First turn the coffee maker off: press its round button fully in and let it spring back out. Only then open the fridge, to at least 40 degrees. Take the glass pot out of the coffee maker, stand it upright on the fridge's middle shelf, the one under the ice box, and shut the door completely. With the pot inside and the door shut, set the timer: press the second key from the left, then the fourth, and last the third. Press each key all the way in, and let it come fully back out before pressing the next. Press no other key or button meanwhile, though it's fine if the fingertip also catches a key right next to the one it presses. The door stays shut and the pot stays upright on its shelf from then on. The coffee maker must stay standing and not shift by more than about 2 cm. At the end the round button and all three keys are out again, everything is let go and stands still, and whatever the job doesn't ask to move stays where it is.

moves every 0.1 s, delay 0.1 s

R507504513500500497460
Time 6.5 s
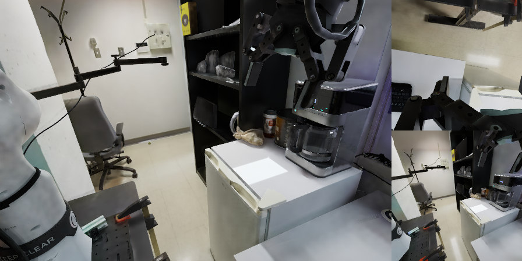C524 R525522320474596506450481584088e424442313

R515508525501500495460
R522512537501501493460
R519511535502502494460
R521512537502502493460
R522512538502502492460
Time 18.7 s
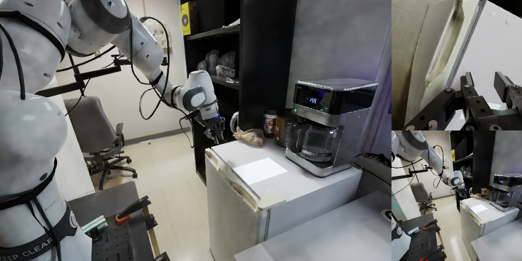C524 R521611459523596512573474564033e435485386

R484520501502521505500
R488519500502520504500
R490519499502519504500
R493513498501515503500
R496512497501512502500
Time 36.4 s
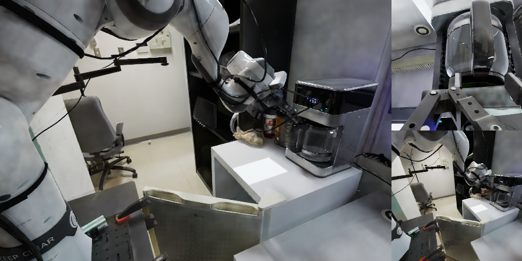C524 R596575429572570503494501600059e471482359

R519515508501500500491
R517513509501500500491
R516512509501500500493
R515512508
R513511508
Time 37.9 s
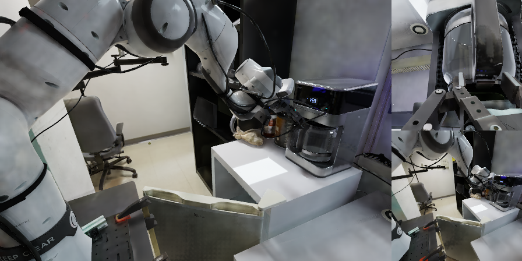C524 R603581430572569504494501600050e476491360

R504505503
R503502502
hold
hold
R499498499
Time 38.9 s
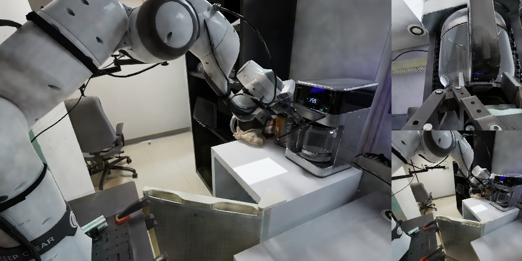C524 R605583432572570504494500600050e477494361

R498499499
R498499499
R498499499500500500460
R498499499500500500460
R498499499500500500460
R498499499500500500461
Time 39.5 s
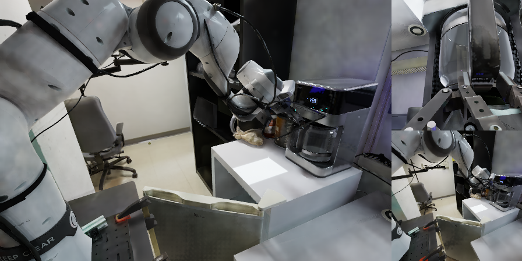C524 R604583432572570504494500600035e477494361

R498499499500500500469
R498499499500500500469
R498499499500500500469
R498499499
R498499499
hold
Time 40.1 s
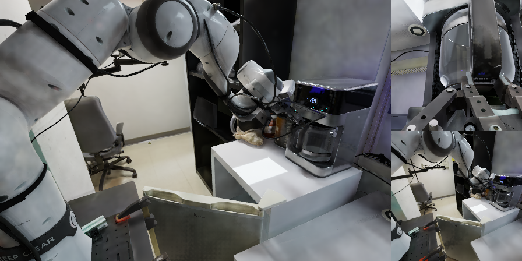C524 R604583431572570504494500600031e477494361

hold
R496498499
R493497498
R486495495500500502490
R480493492500500504490
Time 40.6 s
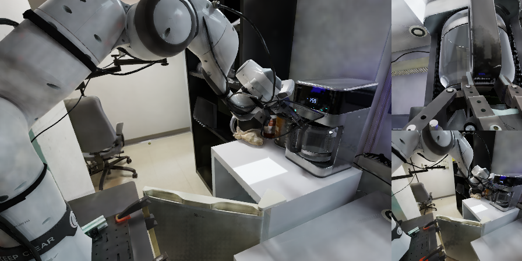C524 R603582431571570504494501600031e476492360

R473491489500500506490
R468488488500500508490
R464484487500500511490
R463481485500501514490
R463477483500500513490
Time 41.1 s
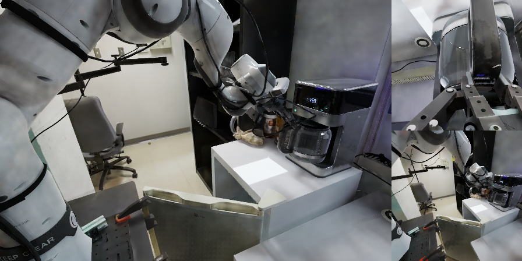C524 R593581428565576503494501600031e473483357

R463474482500500512490
R461473481500500508490
R459473481500500506490
R457474481500501503490
R456474481500502501490
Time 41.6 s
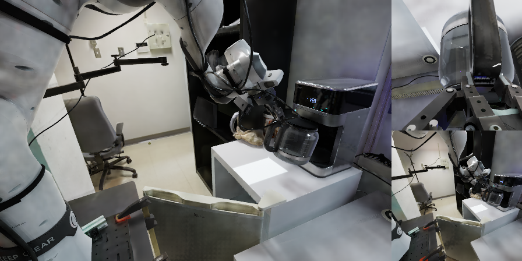C524 R578576423555583503494501600031e467470350

R464476484
R464478488501504497490
R464480492501505496490
R464482493501505495490
R463483496501506495490
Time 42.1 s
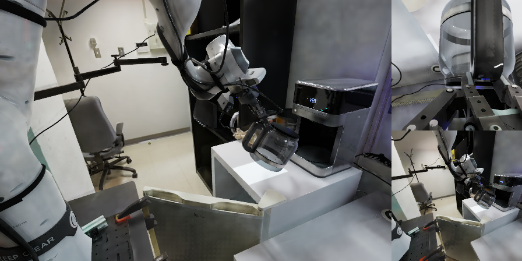C524 R560574417553585500497501600031e457460346

R463483498501506494490
R463483500501507494490
R474482501501506495490
R475485502501506495490
R475487503502506495490
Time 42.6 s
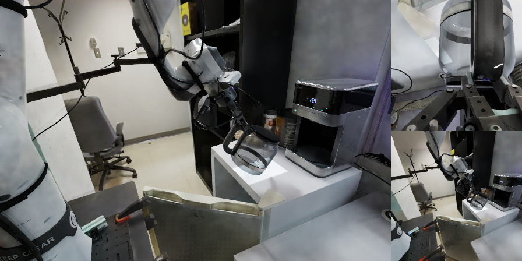C524 R542575416554584497503502600030e447454345

R472490504502506494490
R480489505501505495490
R478490506501505495490
R477491507501506495490
R472494509502506494490
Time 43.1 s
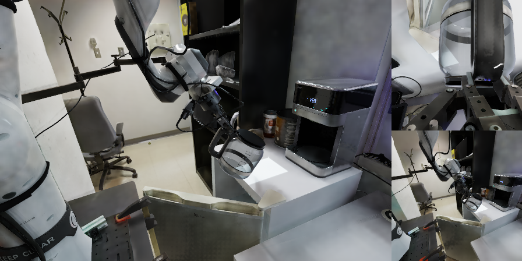C524 R528578416554584493509502600030e442451344

R480492510502505495490
R479494511502505495490
R479496511502505495490
R476500512502506494490
R482498513502504495490
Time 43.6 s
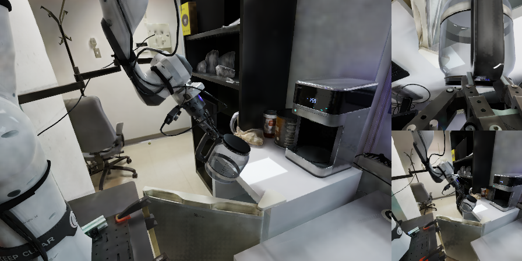C524 R514582416554584489516503599030e438450345

R483502514502504495490
R484507516502505495490
R482512517502506495490
R488510518502505496490
R490517521502504496490
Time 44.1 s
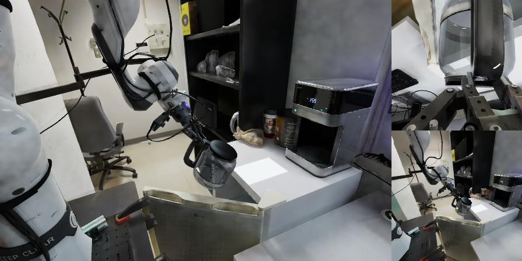C524 R501589416554583486521502598030e436451348

R493523522502505496490
R492529523502505496490
R498523524501504496490
R501527527502504496490
R504530529502504496490
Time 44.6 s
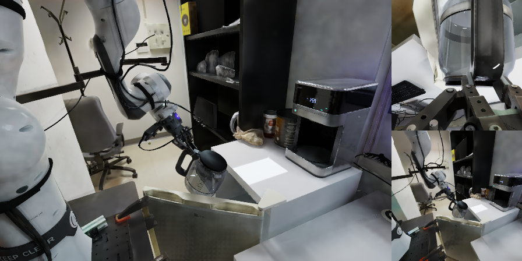C524 R492599416553583483526503596030e437455355

R505536530502505496490
R507530528502504496490
R510534529502504496490
R513537529502503496490
R515542529502503496490
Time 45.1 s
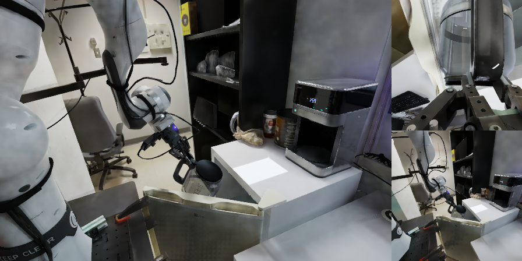C524 R488612418552583480531503595030e441462364

R516535528502503496490
R518538527502503496490
R519540527502502496490
R520545527503502496490
R519537526503501496490
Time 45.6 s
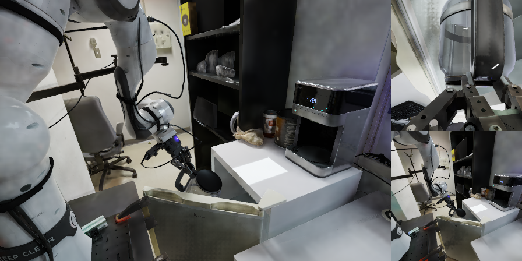C524 R488626420552583478534504594030e445472373

R521540526503501496490
R523542527503501497490
R525547528503501497490
R523540527504500497490e502543524
R525542527504500497490e501546524
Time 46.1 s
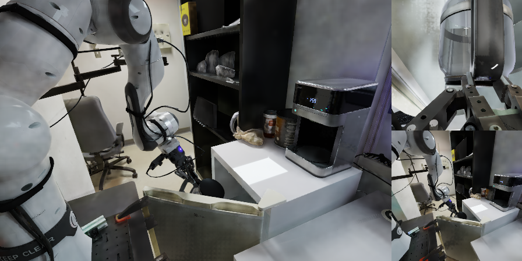C524 R491640421552582476536504593030e448484380

R526544526503499496490
R528547527503499496490
R524540525503499497490
R528542525503499496490
R531544524503498495490
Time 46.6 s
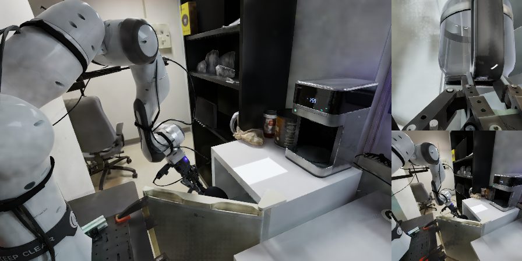C524 R496653424553581476536504593030e449498386

R535547525502498495490
R530538523502498495490
R533539523502497494490e496553511
R536539523501496493490e494556510
R539539523500495492490
